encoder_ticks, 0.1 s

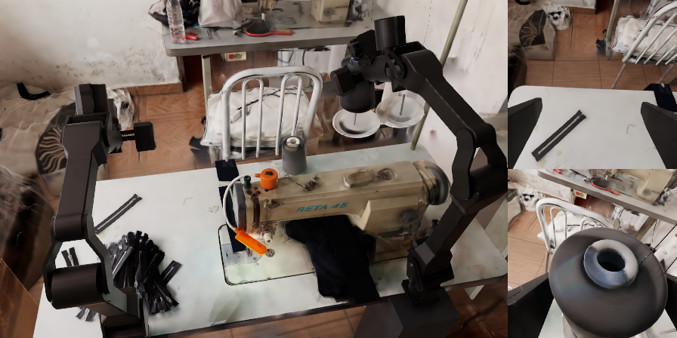R joints 10 86 95 -41 6 -12, 431 -272 358, 86 4 -51, 19 -95 24, 75. L joints -1 71 73 -44 1 0, 354 323 280, 75 -3 -66, -2 -100 2, 86. Camera -409 143 895, 70 -13 -70, -18 -98 0
2166,3023,3133,1582,2120,1907,75,2040,2851,2881,1551,2058,2043,86

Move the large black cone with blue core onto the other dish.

2163,3022,3133,1588,2120,1908,34,2040,2851,2881,1551,2058,2043,86
